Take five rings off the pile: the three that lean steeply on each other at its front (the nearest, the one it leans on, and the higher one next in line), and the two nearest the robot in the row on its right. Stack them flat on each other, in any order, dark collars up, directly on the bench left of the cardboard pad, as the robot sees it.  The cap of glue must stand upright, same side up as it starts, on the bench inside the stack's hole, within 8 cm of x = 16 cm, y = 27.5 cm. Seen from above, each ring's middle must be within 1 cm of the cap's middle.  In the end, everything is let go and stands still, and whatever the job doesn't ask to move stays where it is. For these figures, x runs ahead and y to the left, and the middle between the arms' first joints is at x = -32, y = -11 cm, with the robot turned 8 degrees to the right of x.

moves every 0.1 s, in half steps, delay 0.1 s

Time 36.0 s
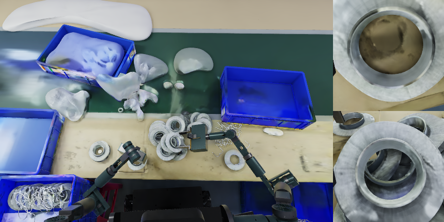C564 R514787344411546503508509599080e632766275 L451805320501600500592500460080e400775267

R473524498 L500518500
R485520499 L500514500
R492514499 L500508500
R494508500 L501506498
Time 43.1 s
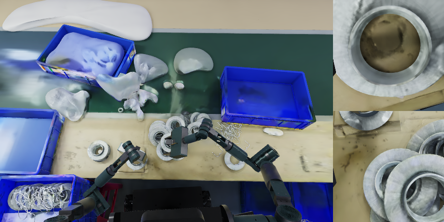C564 R495776331443582504508501600080e610752302 L451804320501600501592499460080e400775267

L499526497
L498516499
L498508499
hold
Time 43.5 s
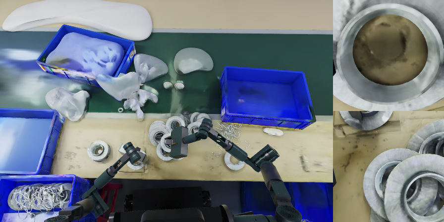C564 R495776331443582504508501600080e610752302 L451809320501600500591500460080e399776265

hold
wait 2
L500500500500500500495
L500500500500500500495
L500500500500500500492
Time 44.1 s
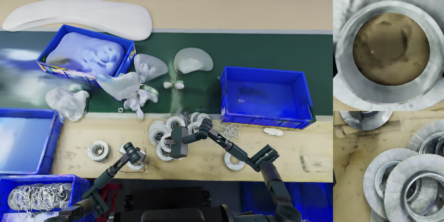C564 R495776331443582504508501600080e610752302 L451809320501600500592500460077e399776265

L500500500500500500492
L500500500500500500492
L500500500500500500492
L500500500500500500492
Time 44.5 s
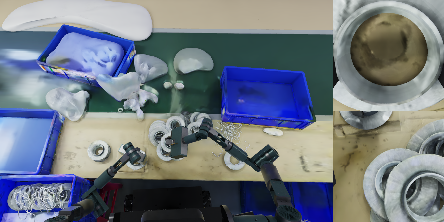C564 R495776331443582504508501600080e610752302 L451809320501600500591500460067e399776265

L500500500500500500495
L502500501500500500495
L500490500500500500506
L500480500
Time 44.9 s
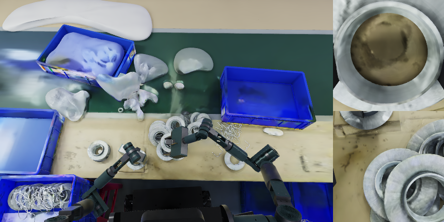C564 R495776331443582504508501600080e610752302 L450809320501600500591500460067e399776265

L500456500
L499434502
L482414508503486499500
L463402512503474499500
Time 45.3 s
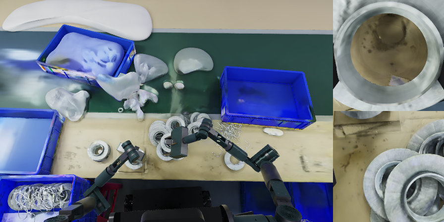C564 R495776331443582504508501600080e610752302 L449798320500600500592500462067e401774268

L435438519501456498500
L412478523500438500500
L408496519500434500500
L408500519500436500500
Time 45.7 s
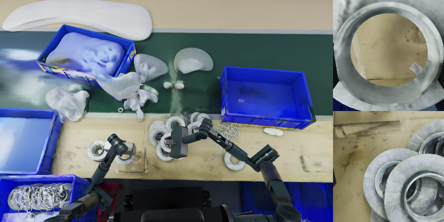C564 R495776331443582504508501600080e610752302 L434787324501600501600499498067e403773270

L409500520500436500500
L408500519500434500500
L410500518498436499500
L407500521500434500500
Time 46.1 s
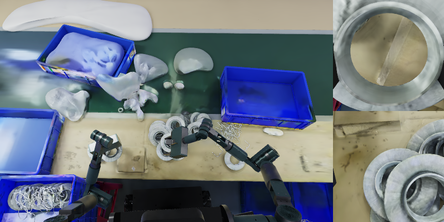C564 R495776331443582504508501600080e610752302 L414787328501600501589499546067e400774268

L411500520500440500500
L416500518500444500500
L438522513500460500500
L459544508500474500500
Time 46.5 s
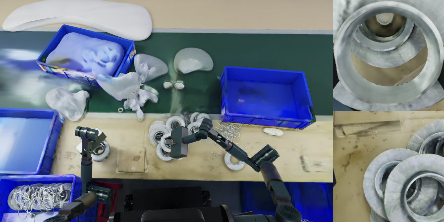C564 R495776331443582504508501600080e610752302 L396788332500600501562499579067e399773268

L480542501500486500500
L494534498
L501522498
L501516498
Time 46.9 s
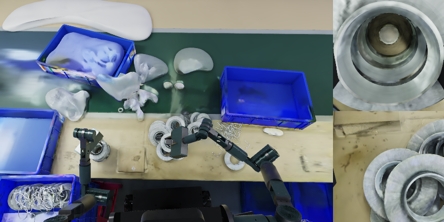C564 R495776331443582504508501600080e610752302 L392795333500600501554499584067e398775265

L500508500
hold
hold
hold
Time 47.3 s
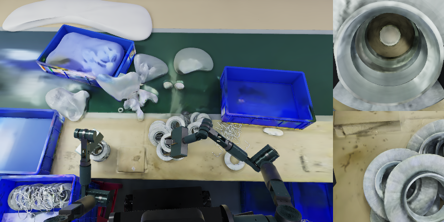C564 R495776331443582504508501600080e610752302 L392797333500600501554499584067e398775264

L500500500500500500514
L500498500500500500514
L500490500
L500484500
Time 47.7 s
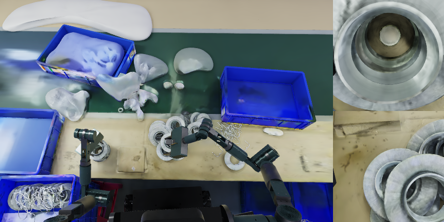C564 R495776331443582504508501600080e610752302 L392797332500600501554499584080e398775264

L497462501
L497444503
L489432511
L482422515
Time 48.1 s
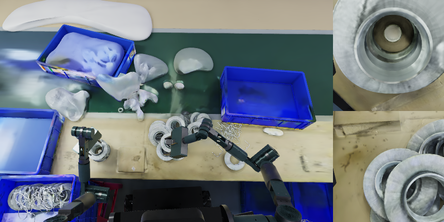C564 R495776331443582504508501600080e610752302 L391788332499600500554500584080e397772269

L481432516
L481446516
L487466512
L493480508
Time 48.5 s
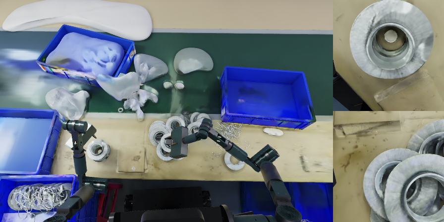C564 R495776331443582504508501600080e610752302 L387775335500600501554499584080e395766278

L497490503
hold
hold
hold
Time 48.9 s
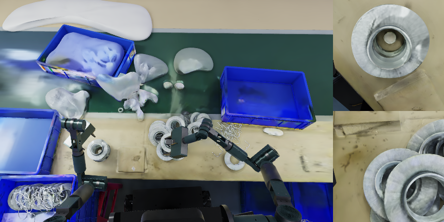C564 R495776331443582504508501600080e610752302 L387774336500600501554499584080e395765280

hold
hold
hold
hold
